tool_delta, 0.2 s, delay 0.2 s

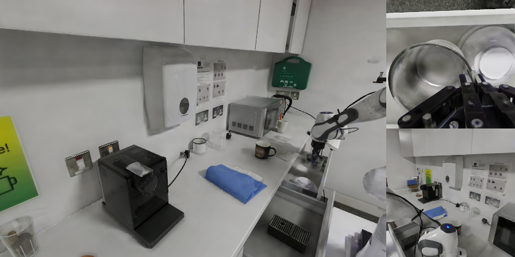R 789 631 1064, 4 100 5, -64 6 -77, 5. Camera 594, 0 35 94, 100 0 0

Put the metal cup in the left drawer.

R502505490499501500495
